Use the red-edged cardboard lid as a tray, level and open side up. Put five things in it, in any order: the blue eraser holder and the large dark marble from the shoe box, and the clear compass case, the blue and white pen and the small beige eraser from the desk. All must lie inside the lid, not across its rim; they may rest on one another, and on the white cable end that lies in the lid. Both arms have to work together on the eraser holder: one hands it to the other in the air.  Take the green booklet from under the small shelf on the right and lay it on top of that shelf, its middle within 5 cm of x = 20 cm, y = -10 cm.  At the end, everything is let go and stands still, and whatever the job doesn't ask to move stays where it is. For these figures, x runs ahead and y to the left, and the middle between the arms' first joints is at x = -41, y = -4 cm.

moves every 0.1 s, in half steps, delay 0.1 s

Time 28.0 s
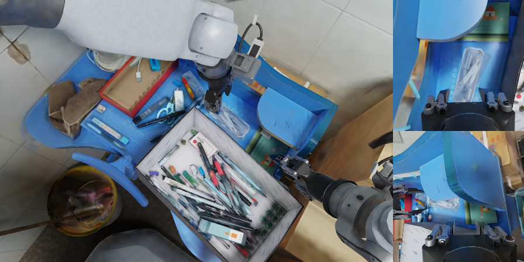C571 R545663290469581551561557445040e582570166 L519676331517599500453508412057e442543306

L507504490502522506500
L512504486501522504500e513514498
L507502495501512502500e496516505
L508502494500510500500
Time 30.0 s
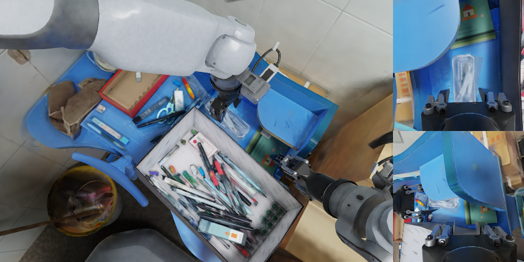C571 R545663290469581551561557445040e582570166 L522685327511599499431507428057e446553305

L502524496
L502516499
L502512499
L503506498500502500476
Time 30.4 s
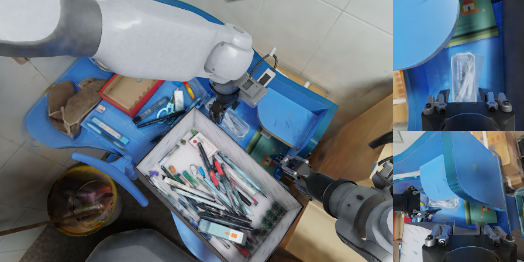C571 R545663290469581551561557445040e582570166 L521689327511599498431506428057e445558306

L503502498500502500476e495512503
L502500499500500500483e495510503
L500502497500500500486
L500500497500500500486
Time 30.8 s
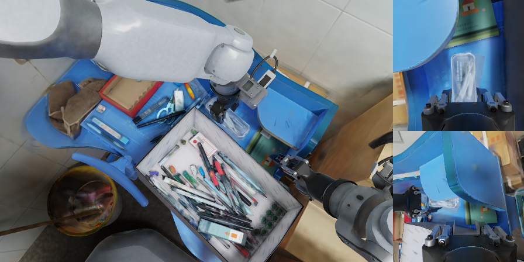C571 R545663290469581551561557445040e582570166 L522689327511599498431506428048e444558307

L500500497500500500486
L500482497
L500464497
L501452502
L502452503e479484508
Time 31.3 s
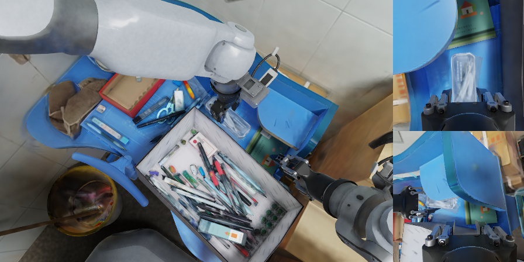C571 R545663290469581551561557445040e582570166 L522684327511599498431506428048e443556307

L503472500e483498507
L504490499
hold
hold
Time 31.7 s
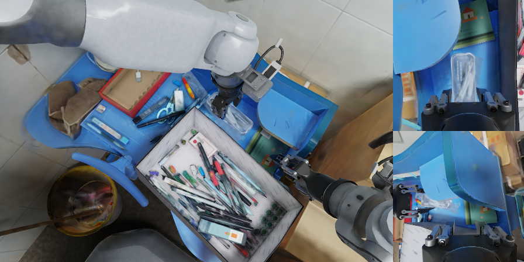C571 R545663290469581551561557445040e582570166 L522680327511599498431506428048e440554308

hold
L484494516500486500490
L468488531500474500490
L459484542500466500490
L457482543499462498490
L454486538499462498490
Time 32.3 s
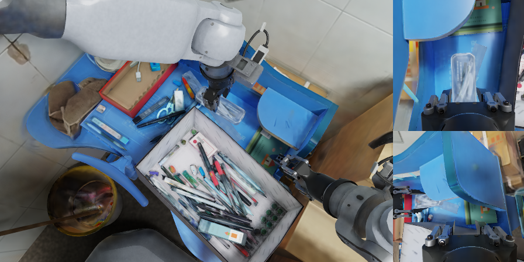C571 R545663290469581551561557445040e582570166 L514678334511599500450506414048e433554310

L448488537499462498490
L446490531499464498490
L444492528499462498490e455484505
L443496524499462498490e470464499
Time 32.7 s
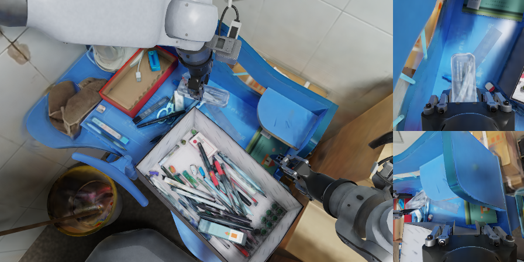C571 R545663290469581551561557445040e582570166 L502676341512599502476505403048e423552312

L435496527501464502490
L429498528501464502490
L431498525501462502490
L430498523500462503490e489454491
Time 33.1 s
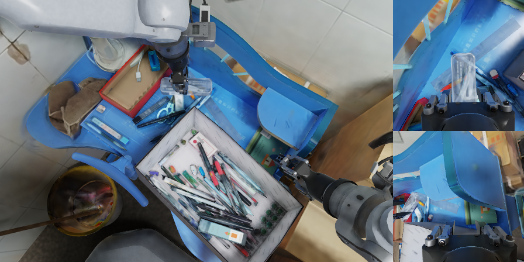C571 R545663290469581551561557445040e582570166 L490676345511599505505505400048e417545312

L432498522501464502490
L435498522501462502490
L436500514500462503490e483472493
L440496519502464503490e485472493
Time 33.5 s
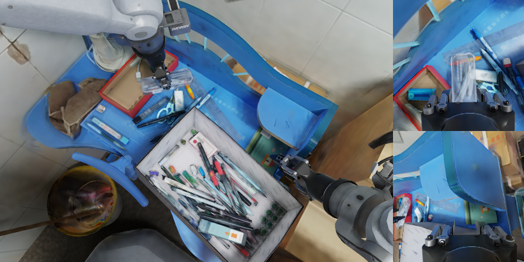C571 R545663290469581551561557445040e582570166 L477676349508599507532504405048e413539311

L441496518501462502490
L443498514501462502490
L447500511501462502490
L456500507500464500490e504476492
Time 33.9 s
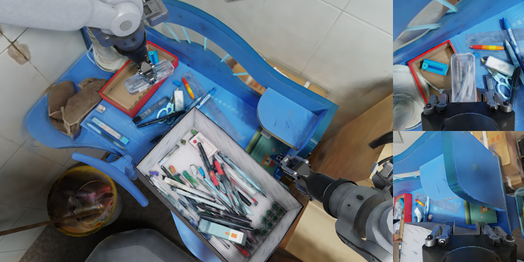C571 R545663290469581551561557445040e582570166 L466676352504599510558506418048e409536310

L461500508500462500490e517470490
L462508505503472505490
L468518493502480503490
L476526480498490501490
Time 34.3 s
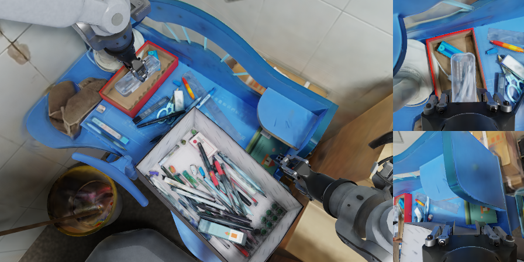C571 R545663290469581551561557445040e582570166 L459677352502599511574506433048e410533310

L478526484e519494499
L483522487e529490496
L489516495
L496514501
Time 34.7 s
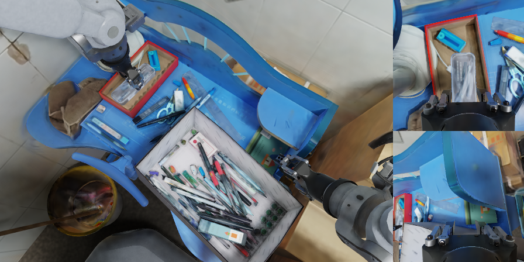C571 R545663290469581551561557445040e582570166 L456682349502599511575506434048e412534309

L498516501
L498516501e524500500
L501514502e528500497
L498514504
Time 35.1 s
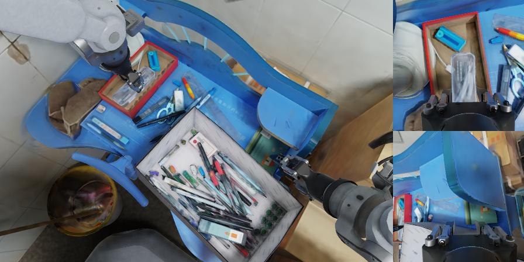C571 R545663290469581551561557445040e582570166 L456685348502599510575506434048e414535310

L498510504
L500504503500498500514
L498502501500500500509
L498500501503500500507
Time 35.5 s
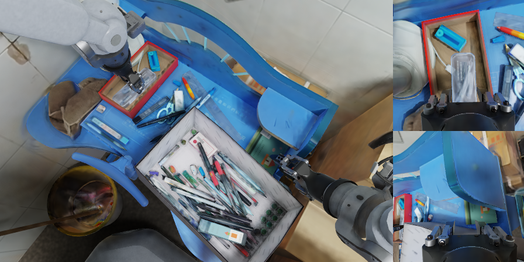C571 R545663290469581551561557445040e582570166 L456686349502599510575505434056e416535310

hold
hold
hold
hold
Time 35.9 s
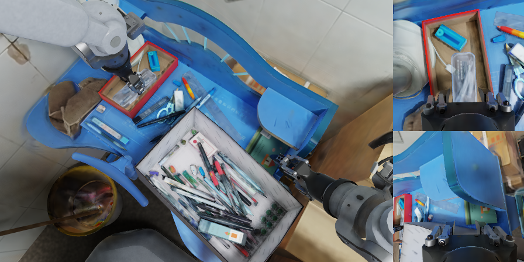C571 R545663290469581551561557445040e582570166 L456686349501599511575507434056e416535310

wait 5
R503512498502498503483
R506522498502498506483
R511526495501500504488e501486512
R510524497502498506500e502480516
